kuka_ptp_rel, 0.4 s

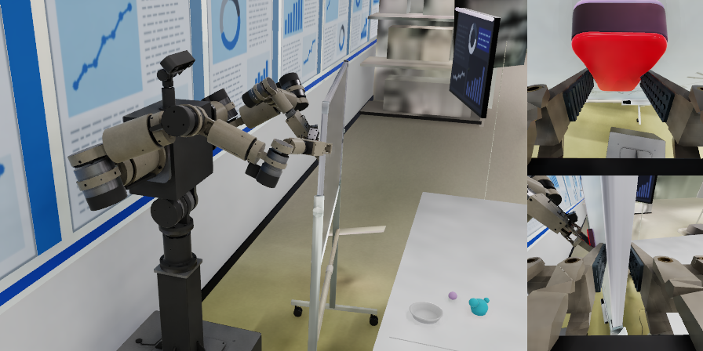R joints 21 100 79 43 92 78 -108, 532 -12 506, 12 96 -27, 99 -13 -2, 22. L joints -30 83 152 101 92 123 -98, 466 233 391, 60 9 -80, 14 -99 0, 50. Camera 935 -1682 1036, -32 88 -34, 94 34 0

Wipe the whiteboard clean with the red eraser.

R: GRIP(14.8)
L: PTP_REL {A1 0.10, A2 3.60, A3 0.88, A4 -3.49, A5 1.99, A6 -0.71, A7 0.39}
L: GRIP(45.5)
